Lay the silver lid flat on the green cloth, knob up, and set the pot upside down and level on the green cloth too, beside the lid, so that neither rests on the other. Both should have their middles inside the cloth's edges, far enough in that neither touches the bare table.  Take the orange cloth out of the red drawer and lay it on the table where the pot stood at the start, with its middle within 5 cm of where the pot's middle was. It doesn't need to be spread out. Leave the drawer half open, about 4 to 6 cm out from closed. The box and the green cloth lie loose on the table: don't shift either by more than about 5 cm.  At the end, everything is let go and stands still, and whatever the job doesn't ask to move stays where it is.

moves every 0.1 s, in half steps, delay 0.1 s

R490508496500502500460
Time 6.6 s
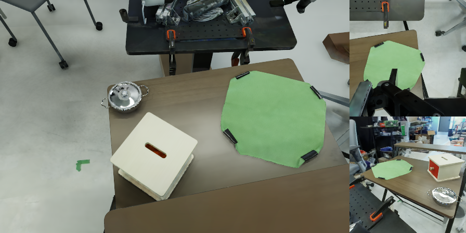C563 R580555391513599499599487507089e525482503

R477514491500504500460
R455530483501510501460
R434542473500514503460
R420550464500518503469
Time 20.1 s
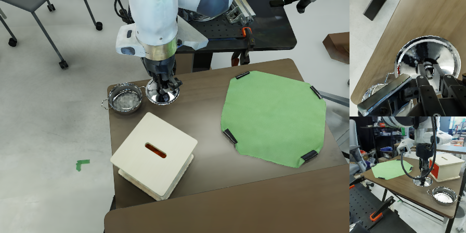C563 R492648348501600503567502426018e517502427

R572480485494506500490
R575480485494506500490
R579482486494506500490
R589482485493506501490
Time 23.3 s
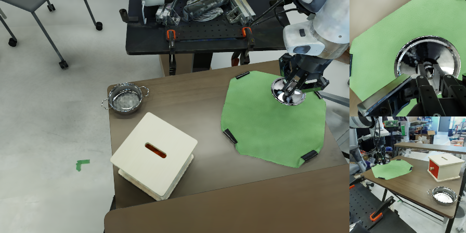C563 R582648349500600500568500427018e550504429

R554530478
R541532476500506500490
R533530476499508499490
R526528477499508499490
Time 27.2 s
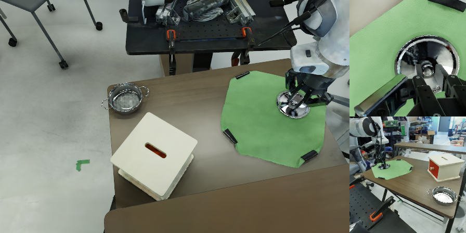C563 R590660346501600501566500425030e555514423

hold
hold
hold
hold
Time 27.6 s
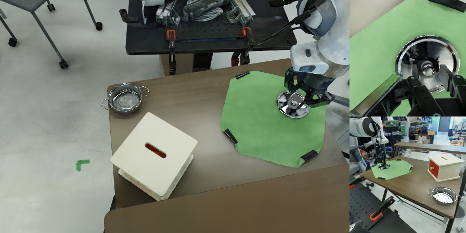C563 R590660346501600501566500425037e555514423

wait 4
R500490497
R500478497
R482450501499502501520
R460424506497502506520
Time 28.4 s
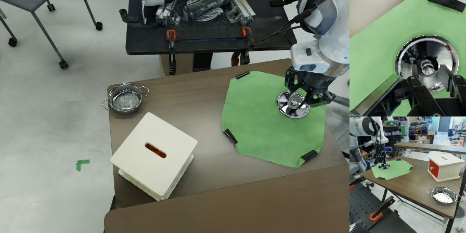C563 R590658346501600500566499425039e555512424

R433432513496504510517
R414448521497506514509
R404470528497508514500
R431486527499506513500
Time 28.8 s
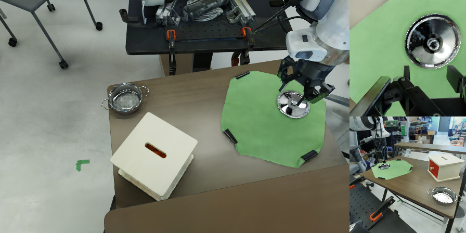C563 R581650345497600497565499424057e552506428

R433492524497506511500
R432492517494506511500
R419492515491508514500
R439492510493506510500
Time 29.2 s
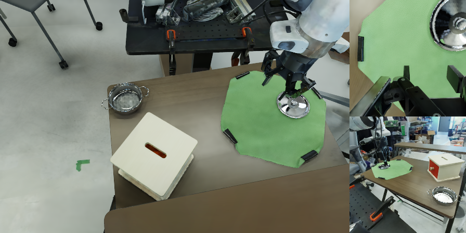C563 R568648348491599496562502422058e550502431

R438490511493506510500
R433488510493506510500
R421486511490506513500
R441488508493504510500
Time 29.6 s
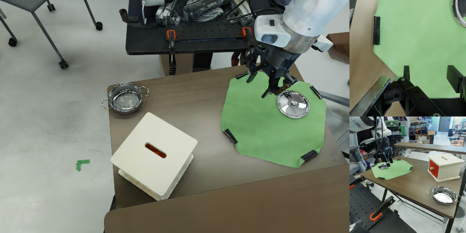C563 R557648349485599493559503419058e549500433

R439488510493506510500
R433486510493506510500
R419486507490506513500
R439488504491504508500
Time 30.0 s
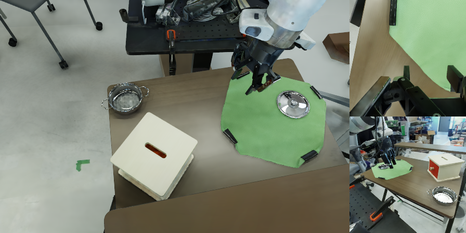C563 R546647351479597490556504417058e548498435

R438488505491504508500
R432486505493506510500
R421486505490506513500
R442486501493504510500
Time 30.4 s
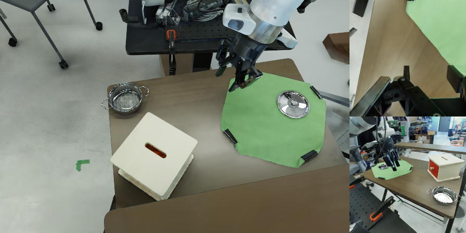C563 R534646353474596487554503416058e548497436

R439486501493504510500
R434486501491506511500
R418484500490506513500
R438488497493504510500
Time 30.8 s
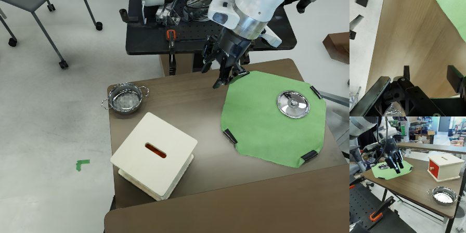C563 R523645355469594486551503414058e548497437

R435490497491504511500
R429490494490504513500
R415490494490506516500
R434494490491504514500
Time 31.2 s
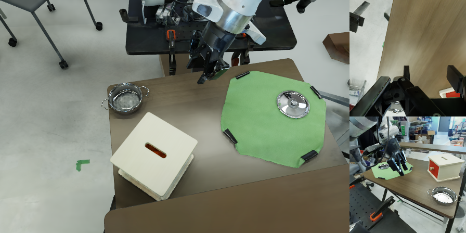C563 R512643357465592484547502412058e548496438

R428494487491504514500
R421494486490504516500
R408492487490504518500
R427494483491502517500
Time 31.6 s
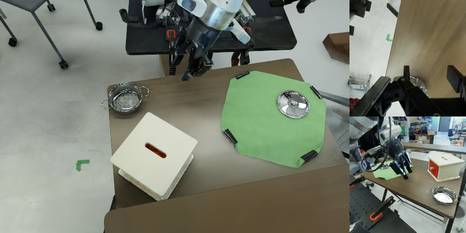C563 R502642359460590482544501410058e550497437

R434502479491502517500
R441510474491500517500
R441514472491500517500
R444514472491500517500
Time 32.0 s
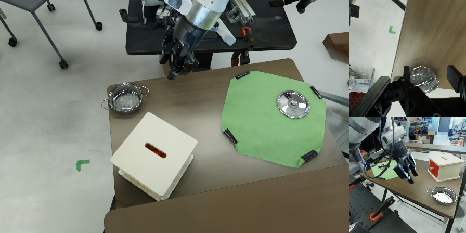C563 R493643360456588481541501409058e552501434

R448512470493500516500
R453508467494500514500
R463502466496500513500
R468502462494500511500
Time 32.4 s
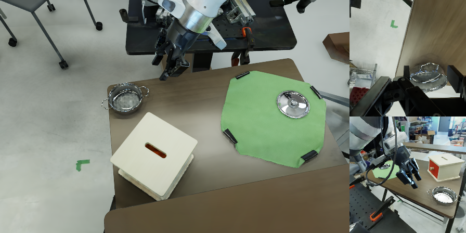C563 R487646361452586480540501408058e556505431

R473504459494498511500
R473508459493498510500
R473510459494498508500
R475510460494500508500
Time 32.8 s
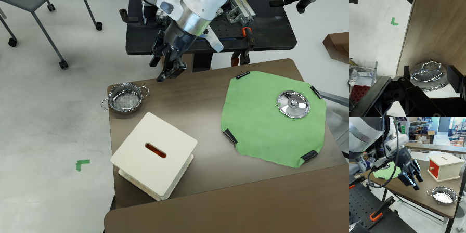C563 R485647361451585480539501408058e558508429

R479508462494500508500
R485506462496498507500
R489504463497498506500
R492502463497498506500
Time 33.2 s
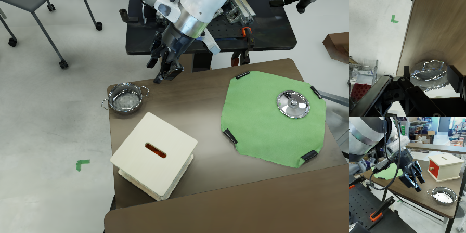C563 R483648360450584480539501408058e559510427

R492500466497498506500
R492500466497498506500
R492502472497498506500
R493504482
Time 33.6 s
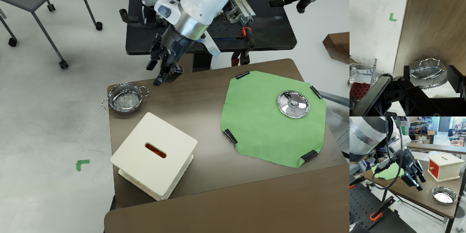C563 R483648358449583478539500408058e559512427

R494502491
hold
hold
R503496500
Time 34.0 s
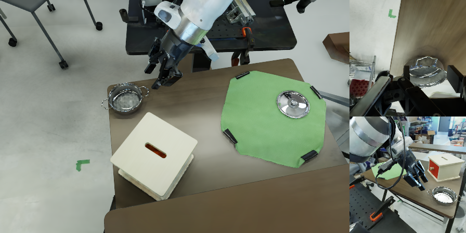C563 R482649356447582478539500408058e561514425

R504496501
R503496503
R503496503
R501496504
R501496504
R501496504
R501496504
R501496504
R501496504
R501496504
R503498503
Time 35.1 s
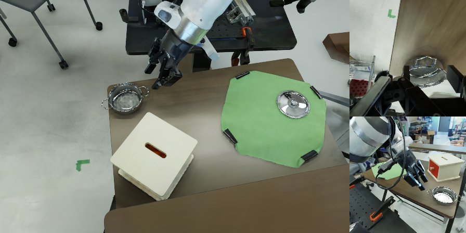C563 R482648356447582478539500408058e561514425

R501498501
hold
hold
hold
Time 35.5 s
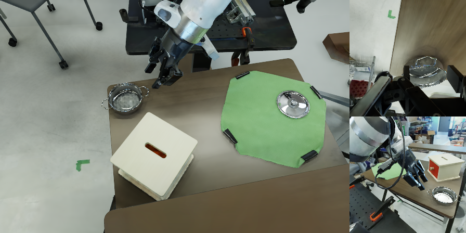C563 R482648356448582478539500408058e560513426

hold
R497506497
R493512496
R484526490
R479536487
R475546483
R477540480
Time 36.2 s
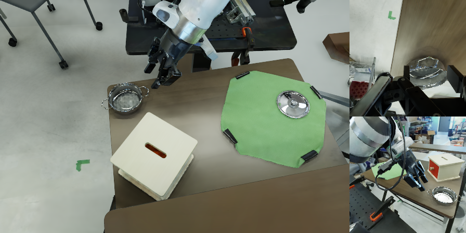C563 R481649356448583478539500408058e559514425

R479540479
R482538479
R483538480
R483540483
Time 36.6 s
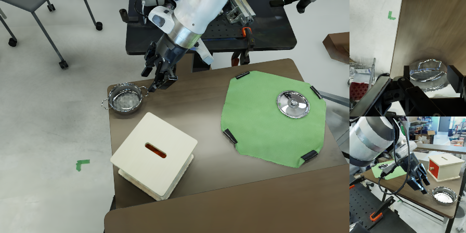C563 R479652355448583478539500408058e558517422

R483540483
R483538483
R484538484
R487532484
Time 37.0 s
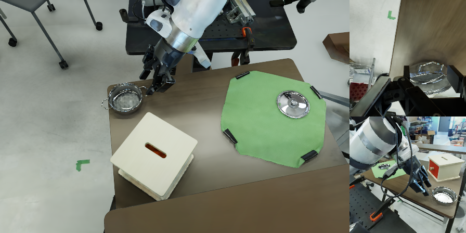C563 R477655354448583478539500408058e557519420

R490528487
R494524489
R496524490
R496524490
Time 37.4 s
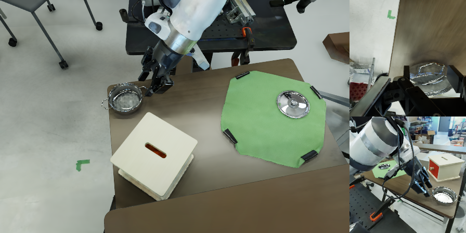C563 R477656354448583478539500408058e557521419

R496522490
R494520491
R494514494
R496508496
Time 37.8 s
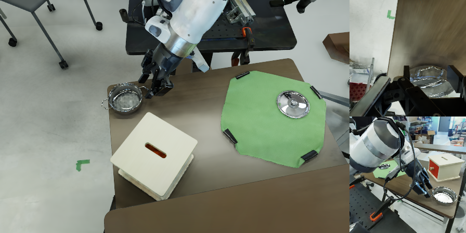C563 R476658353448582478540500408058e557522418

hold
hold
R504498501
R503498503
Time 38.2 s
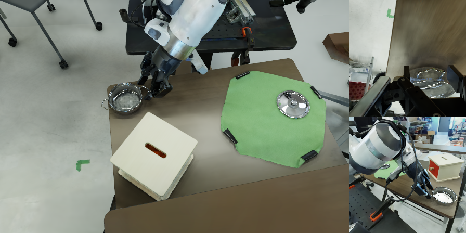C563 R476659352447582478540501408058e557524417

R503498503
R503498503
R503498503
R503498503
R503498503
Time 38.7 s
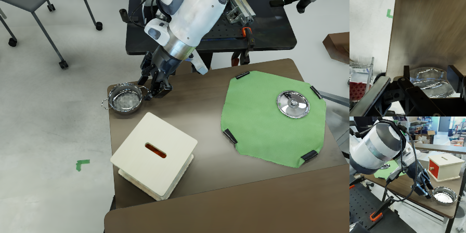C563 R476659352447582478539500408058e557524417

R503498503
R503498503
R503498503
R503498503
R503498503
R503498503
R503498503
R503498503501500499460
R503498503501500499460
R501498501501500499460
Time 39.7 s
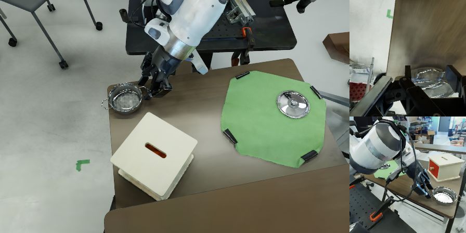C563 R476659352448582478539500408050e557524417

R500498503503500500460
R499498501501500501462
R496500501501498501463
R497500500501498501463
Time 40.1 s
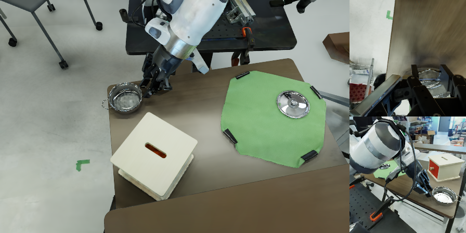C563 R476659353448582477539499408037e557523417

hold
hold
hold
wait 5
R501486499501502499490
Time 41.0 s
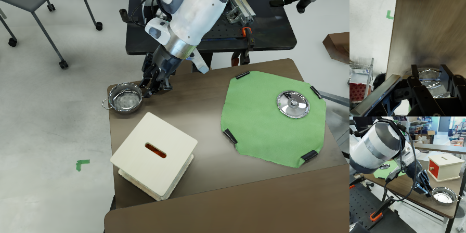C563 R476659353448582478540500408037e557523417

R506472497
R525436494506508486490
R547404490509512472490
R568394486511518458490
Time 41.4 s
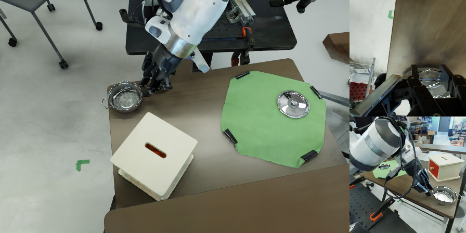C563 R477656353448583480538502408037e554519419

R579392480510520448490
R579398478509520443490
R576410480509522443490
R578428485510522445490
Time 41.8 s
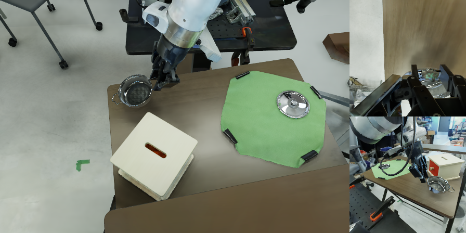C563 R487643350467594490529500404037e534499430

R583446488511522446490
R589460485510522448490
R589468482509522446490
R589474479509524446490
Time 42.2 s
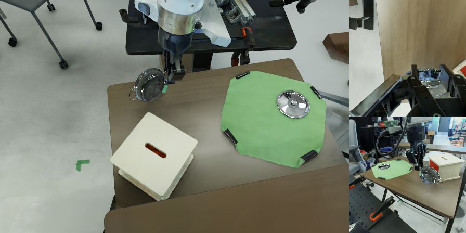C563 R498633348493600497519499402037e523493438

R589474479507524445490
R591476475506524446490
R593478475503524446490
R595480473502524445490
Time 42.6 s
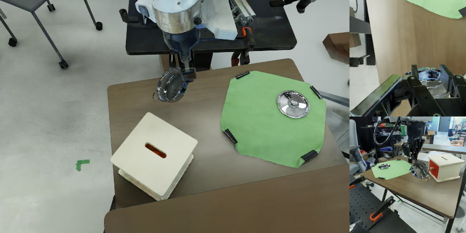C563 R511628346519598500509498400037e520492439

R596482472502524445490
R595484471502526445490
R593486469502526445490
R595492468500526443490
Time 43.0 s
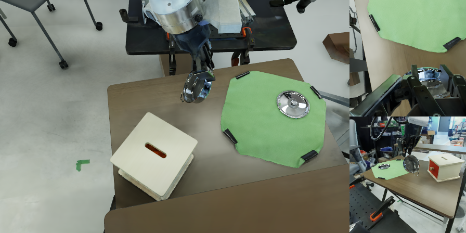C563 R524623344544590496498497400037e518492439

R595498465500526443490
R593506464499526445490
R593510461497526443490
R593514461496526445490
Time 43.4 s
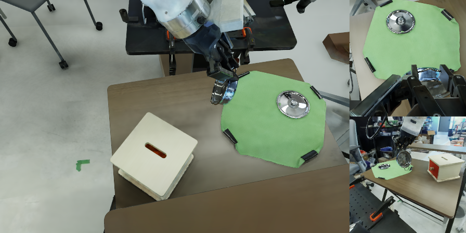C563 R538620341565575489487497401037e516494437

R592516462493526445490
R591518464493526445490
R591518466493526445490
R588524469493526445490
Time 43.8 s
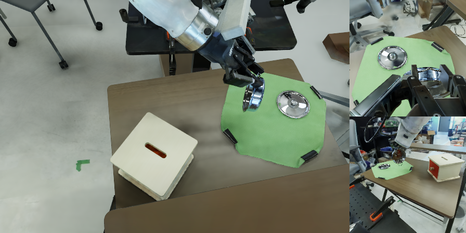C563 R553619337581555478476496403037e514497433

R584528471493526445490
R559552475493524450490
R537574480494522455490
R514578483499518467490
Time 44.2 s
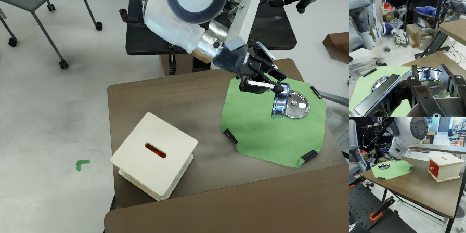C563 R565621334589532468467496406037e511504426

R503574480501514479490
R484562484506512492490
R473550490508510500490
R463546497511508506490
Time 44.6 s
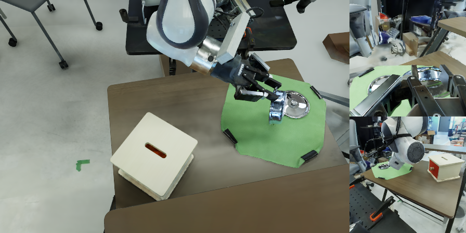C563 R565630335590525464464497407037e507511420

R453552504513508510490
R450564513516506516490
R443578520518506518490
R443590522520506523490
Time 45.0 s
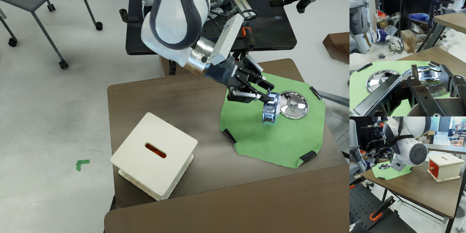C563 R560632335589527463463496407037e506512420

R443600525521506524490
R450610527523506526490
R459614527523506526490
R473602524521506521490
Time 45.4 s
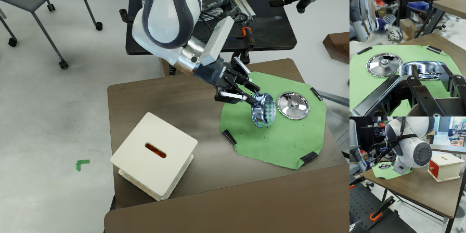C563 R553638336586535463462495407038e505512420

R482602521521506518490
R487600521520504517490
R491598520520504517490
R494588517517502514490
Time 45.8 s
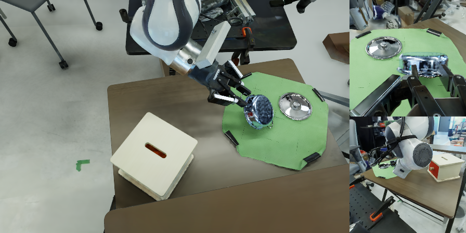C563 R549644338583542463461496408037e506513420

R497584514516502513490
R496578513516502513490
R494578511516502513490
R494576511514504511490
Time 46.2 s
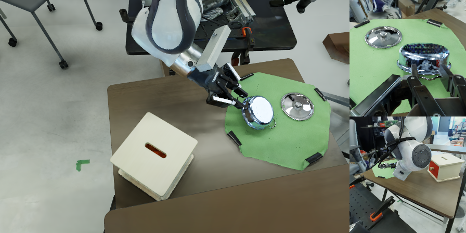C563 R548648339581546464461496408037e506514418

R496572510516504510490
R496570510514504509490
R496568510514504509490
R497564508514504509490
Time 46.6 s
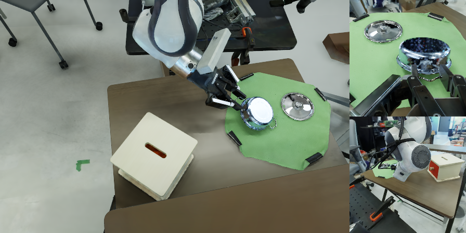C563 R548651339580548465462497408037e507515418

R497558508513504507490
R499554507513504507490
R497552508511504506490
R497552508511504506490
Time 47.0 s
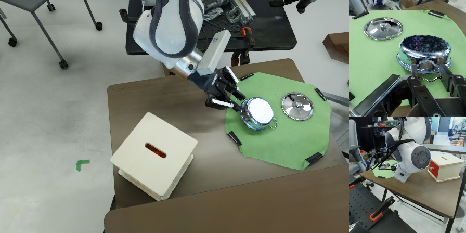C563 R548652339580549465462497408037e507516417

R497552508511504506490
R499548507511504506490
R500536506508504503490
R501520501507504501490
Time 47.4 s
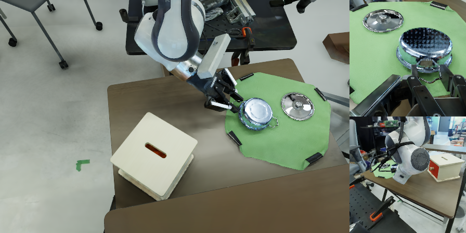C563 R548657340579552466462498408037e507518416

R501506499
R499494496
R499492496
R499492496
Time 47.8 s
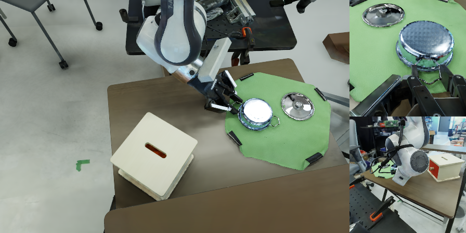C563 R548660341578553467461500408037e508519414

R499492496
R497492497
R497492497
R497492497
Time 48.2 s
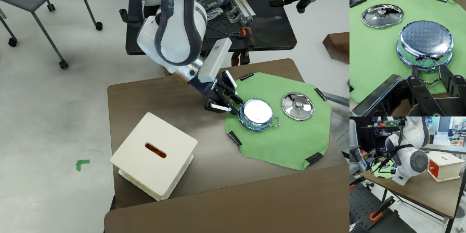C563 R548660340578553467460501408037e508519414

R499492499
R497492500
R499492501
R500492503
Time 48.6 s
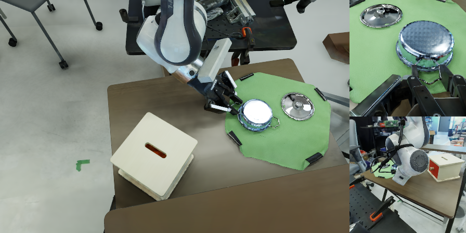C563 R548660340578553466460501408037e508519414

R501494501
R503494503
R503494503
R503494503
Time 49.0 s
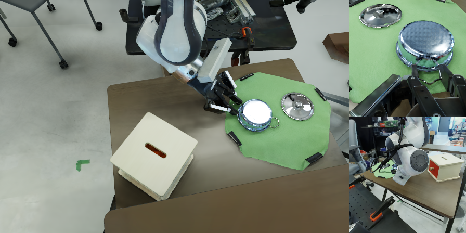C563 R547659340577553466460500408037e508519415

R503494503
R503494503
R503496503
R503496503
